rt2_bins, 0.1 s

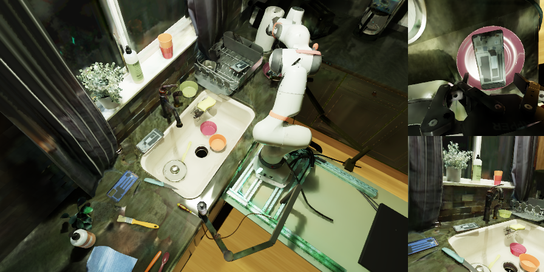R -653 -319 106, 5 -2 -100, 24 97 -1, 88. Camera 652 64 1182, -41 -32 -85, -62 79 0

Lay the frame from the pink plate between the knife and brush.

0 128 128 126 128 128 132 0
